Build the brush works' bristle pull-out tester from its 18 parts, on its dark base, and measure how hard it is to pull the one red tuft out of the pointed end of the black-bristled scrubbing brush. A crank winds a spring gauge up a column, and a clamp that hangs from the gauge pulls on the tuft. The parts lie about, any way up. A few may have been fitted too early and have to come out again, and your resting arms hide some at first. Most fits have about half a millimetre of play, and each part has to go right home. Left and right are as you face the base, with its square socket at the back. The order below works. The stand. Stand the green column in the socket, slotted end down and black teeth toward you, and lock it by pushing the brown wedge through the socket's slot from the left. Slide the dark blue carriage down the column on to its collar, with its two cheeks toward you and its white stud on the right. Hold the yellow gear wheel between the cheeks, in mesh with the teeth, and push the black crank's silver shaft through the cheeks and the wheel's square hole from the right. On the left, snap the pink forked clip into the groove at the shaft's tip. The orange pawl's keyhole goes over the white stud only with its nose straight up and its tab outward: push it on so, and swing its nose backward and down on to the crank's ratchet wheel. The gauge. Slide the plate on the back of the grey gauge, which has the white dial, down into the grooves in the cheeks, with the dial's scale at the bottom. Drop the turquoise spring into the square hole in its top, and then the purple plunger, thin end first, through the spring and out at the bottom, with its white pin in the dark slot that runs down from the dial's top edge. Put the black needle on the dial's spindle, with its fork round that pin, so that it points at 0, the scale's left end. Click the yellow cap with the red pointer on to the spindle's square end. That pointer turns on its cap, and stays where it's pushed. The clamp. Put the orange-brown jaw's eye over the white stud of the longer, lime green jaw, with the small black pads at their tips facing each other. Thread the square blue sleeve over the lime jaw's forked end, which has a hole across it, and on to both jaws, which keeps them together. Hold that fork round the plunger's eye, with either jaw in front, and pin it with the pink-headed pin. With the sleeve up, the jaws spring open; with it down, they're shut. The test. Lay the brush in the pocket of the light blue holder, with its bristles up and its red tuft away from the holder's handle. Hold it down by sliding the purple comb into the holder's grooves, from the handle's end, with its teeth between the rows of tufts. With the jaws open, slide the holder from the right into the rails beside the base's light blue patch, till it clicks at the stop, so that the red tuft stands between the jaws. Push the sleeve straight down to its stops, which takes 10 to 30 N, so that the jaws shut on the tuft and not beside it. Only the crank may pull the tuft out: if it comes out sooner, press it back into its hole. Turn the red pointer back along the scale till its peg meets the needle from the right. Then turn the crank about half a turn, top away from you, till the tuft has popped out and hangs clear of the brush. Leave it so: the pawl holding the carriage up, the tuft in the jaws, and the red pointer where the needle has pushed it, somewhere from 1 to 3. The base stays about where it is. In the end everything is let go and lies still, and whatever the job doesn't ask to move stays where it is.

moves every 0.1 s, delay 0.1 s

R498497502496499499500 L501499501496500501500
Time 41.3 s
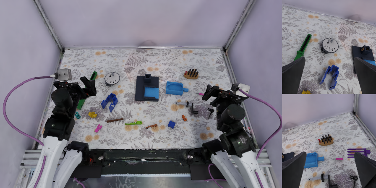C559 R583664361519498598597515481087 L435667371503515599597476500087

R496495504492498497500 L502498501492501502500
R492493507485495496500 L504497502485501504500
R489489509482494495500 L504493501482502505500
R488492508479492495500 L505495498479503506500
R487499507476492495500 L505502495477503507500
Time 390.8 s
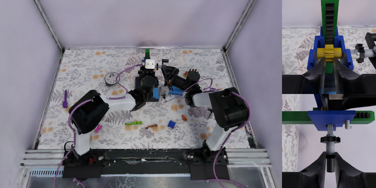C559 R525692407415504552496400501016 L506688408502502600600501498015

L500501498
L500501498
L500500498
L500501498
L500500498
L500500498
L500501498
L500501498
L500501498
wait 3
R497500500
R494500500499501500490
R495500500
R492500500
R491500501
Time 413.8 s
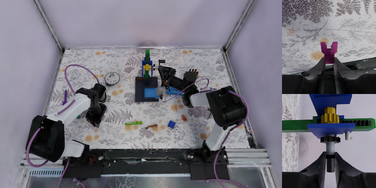C559 R521692406414503551498400502016 L441726342500600502596500472015

L501481491497470500490
L501483492497469500490
L501484494498469500490
L501487494498469499490
L502488495499469499490
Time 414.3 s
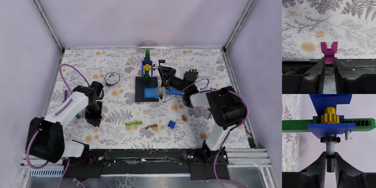C559 R521692406414503551498400502016 L442723341500600501600500505015

L502490497499469499490
L502491497499469499490
L502494498499469499490
L502496499499469499490
L502499499499469499490
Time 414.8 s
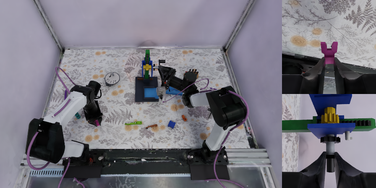C559 R521692406414503551498400502016 L443722341500600501593500538015

L501502498498468499490
L500506498498468499490
L500510498498468499490
L499514499498469499490
L499517501499469499490
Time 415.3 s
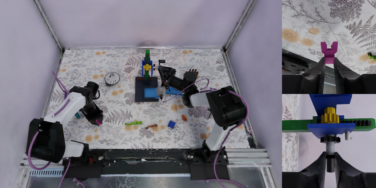C559 R521692406414503551498400502016 L443725342500600500574500567015

L499520500499474499490
L499520499499479499490
L499518499498484500490
L499512499498488500490
L499510498499492500490
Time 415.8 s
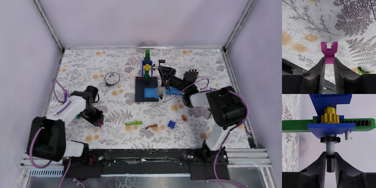C559 R521692406414503551498400502016 L444732343500600501555499583015

L498509496499495500490
L498510494498496500490
L498510494497497500490
L498511494497498500490
L497510493497498500490
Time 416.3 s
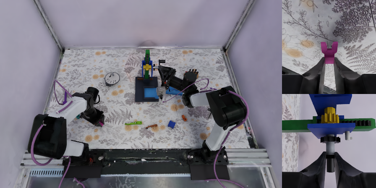C559 R521692406414503551498400502016 L444735344501600502552498586015

L497507492497498500490
L498503493497498500490
L498502492497498500490
L497501492497498500490
L497501491497498500490
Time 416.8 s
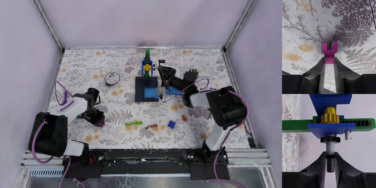C559 R521692406414503551498400502016 L444737344501600502552498586015

L497501492497498500490
L498500493
L500499495
L500499497
L500499497
